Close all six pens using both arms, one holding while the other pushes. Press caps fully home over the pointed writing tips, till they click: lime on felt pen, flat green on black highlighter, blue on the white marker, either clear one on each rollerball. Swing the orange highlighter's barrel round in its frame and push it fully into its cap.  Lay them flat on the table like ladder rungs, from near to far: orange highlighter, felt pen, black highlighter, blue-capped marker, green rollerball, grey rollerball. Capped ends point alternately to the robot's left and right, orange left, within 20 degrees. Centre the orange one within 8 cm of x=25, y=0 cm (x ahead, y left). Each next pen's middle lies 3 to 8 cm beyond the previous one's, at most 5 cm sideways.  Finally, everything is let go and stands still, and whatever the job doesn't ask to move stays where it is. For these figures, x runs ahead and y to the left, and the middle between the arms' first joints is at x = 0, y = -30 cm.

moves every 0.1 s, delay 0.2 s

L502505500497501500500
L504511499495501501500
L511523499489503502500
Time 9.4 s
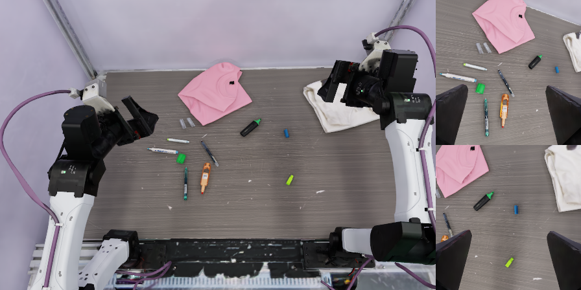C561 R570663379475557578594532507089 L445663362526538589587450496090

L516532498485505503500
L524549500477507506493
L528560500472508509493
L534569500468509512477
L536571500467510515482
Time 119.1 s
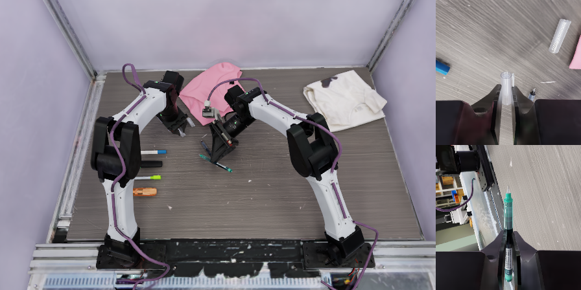C561 R487715356424543452528589535008 L458730391495597523570487570011

R497495504 L510464470514476488490
R498495504 L511469472511480489490
R497496504 L514475480509486492490
R497496504 L515481484507490495490
R497496504 L512486490505494497490
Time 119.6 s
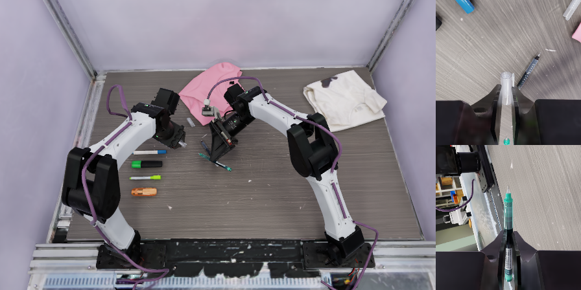C561 R487715357423543452527589536008 L461721375500594534547471583011

R498496503 L510488495505497498490
R499498502 L505488499504498499490
L501488502504498499490
L500487503505498499490
L500487503505499499490
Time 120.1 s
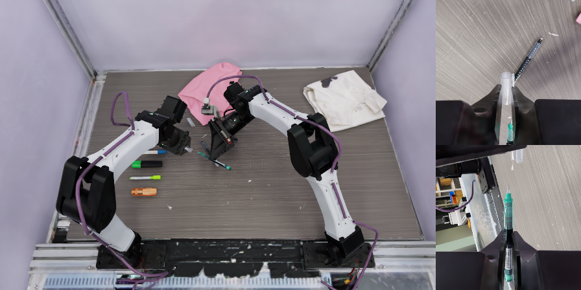C561 R486714357423543453527589537008 L466720370501594535543468585011

L500487503505499500490
L500487503504499500490
L500488503504499500490
L500491502
L500494502
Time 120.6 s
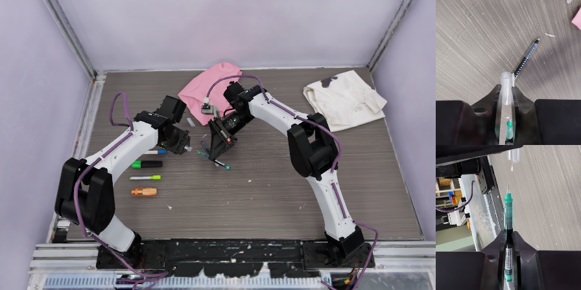C561 R486714358423543453526589538008 L465718371501593537542466584011

L501496502
L501498501
L501498501
L501498501
hold
hold
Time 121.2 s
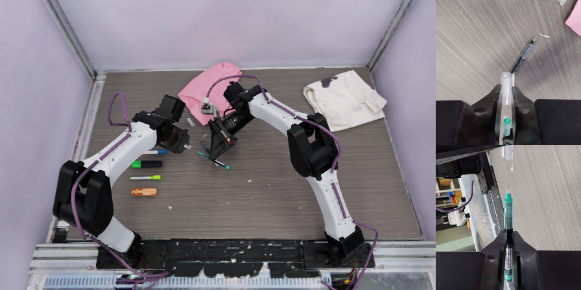C561 R486714358423543453526589538008 L465717372500592539541464584011

L500502499
L500502498
L500502498
L500502499
L500502499
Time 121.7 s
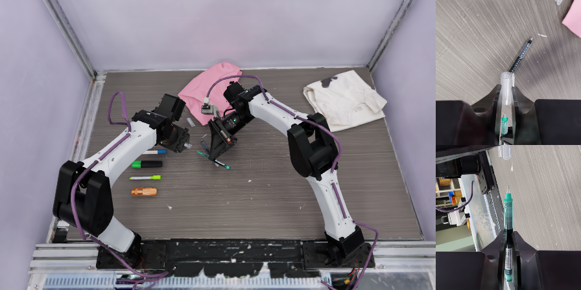C561 R486714358423543453526589538008 L465716372500592539541464584011

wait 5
L500502500
L500503499
L500504499
L499504499
L502504498
L504504497499502500490
L506504496
L507504496499503500490
L509504495499503500490
L510504494499504500490
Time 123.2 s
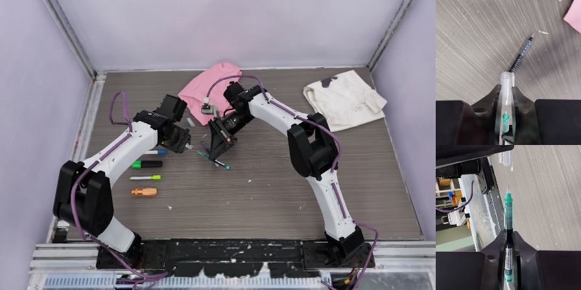C561 R486714358423543453526589538008 L467716371501592539542464583011

L510504494499504500490
L510504494499504499490
L514503491499502499490
L518503489
R497499503502499501492 L525502484498500496490
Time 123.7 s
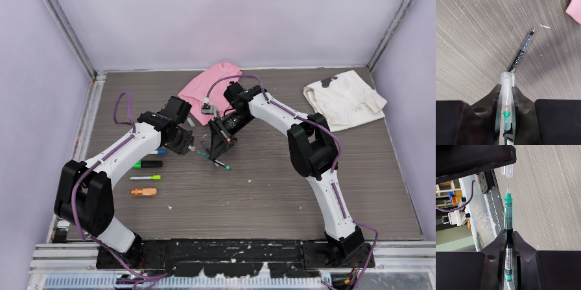C561 R486714358423543453526589538008 L469716370501592539545465582011

R495499505504499503492 L528502482497500494490
R490496511508499506492 L534501478494504490490
R486493517512499510492 L539500473491508486490
R480490522516499514492 L547498467488513481490
R475486528520498517492 L557496458485516477490
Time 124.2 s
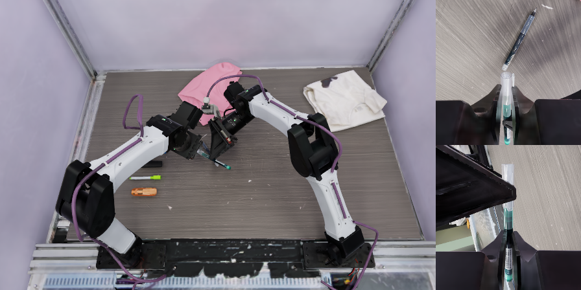C561 R486714358423543453526589538008 L475716366502592539545464582011

R473485530522498519492 L561495455484518475490
R471483532524498520492 L564494452483519474490
R471483532524498520492 L563494452483519474490
R471483531524498520492 L563494453483519474490
R477487526519498516492 L551496462486515479490
R482491521515499513492 L540499471489511484490
R488494515510499509492 L527500481493507489490
R494498508505500504492 L513502490496503494490
R497499504502500502492 L505502495498501498490
R501501500499500500492 L497503500500498501490
L495503501
L493503502499496500490
L491503503499496500490
L491503503499496500490
L491503503499496500490
L491503503499496500490
L491503503500496500490
L492503503500496500490
L492503503500496500490
L492503503500496501490
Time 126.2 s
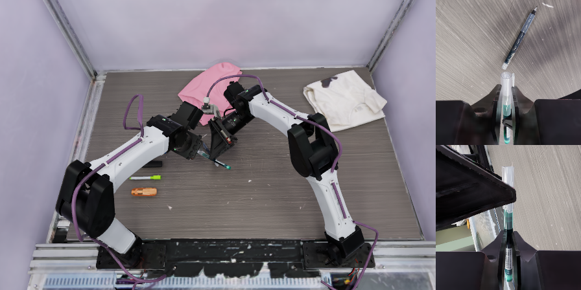C561 R486713358423543453526589538008 L476716366502592539544464582011

L492502503500497501490
L493502502500497501490
L494502501
L494502501
L494502501501498502490
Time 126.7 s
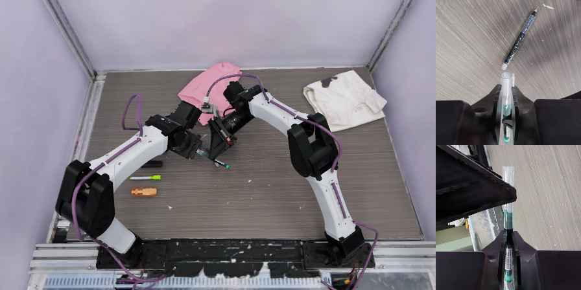C561 R486714358423543454526588539008 L475717366503592538543464583011

L494502502501498502490
R500500499499500499534 L499502499501500502490
R500500499499500499534 L504501496501502502490
R500500499499500499530 L504501496501502502490
R499500502 L510498495501504501490
R504498503 L511498494500505500490
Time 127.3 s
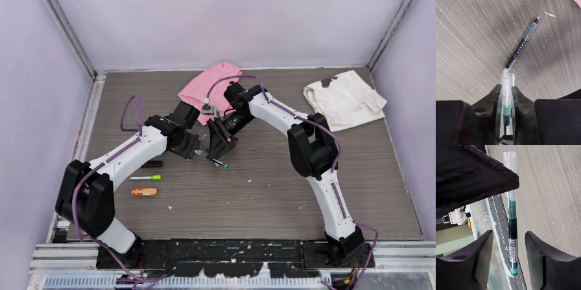C561 R487713357423543452527589537040 L473717367501592538540465584011

R510497503501499501500 L512498494500506500490
R518495506502499498500 L511499493500507499490
R525493509502500496500 L509500493500507499490
R523498515505502491500 L499502495499505500490
R521506516507504485500 L491503498498504500490
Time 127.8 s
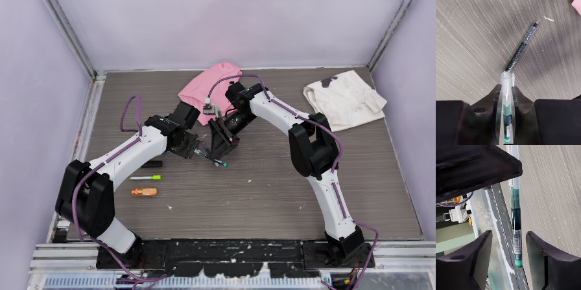C561 R489712357424543452527589537041 L473718367499592539539465585011

R511515517510505479500 L478504504497501501490
R503520518513507474500 L466506510495497502490
R498523521515509470500 L456510515492493503490
R494526521517510468500 L450514518488490504490
R492528522518512468492 L442517523484487503490
